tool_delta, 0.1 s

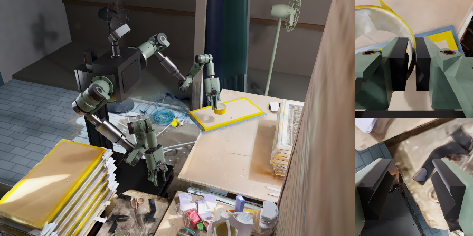R -90 1155 1124, 13 99 -12, -68 0 -73, 37. L 251 1128 1778, 10 82 -56, -98 0 -18, 7. Camera 1272, 0 56 83, 100 0 0

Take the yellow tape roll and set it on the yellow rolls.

R498462490507502474502 L543541527495501508493
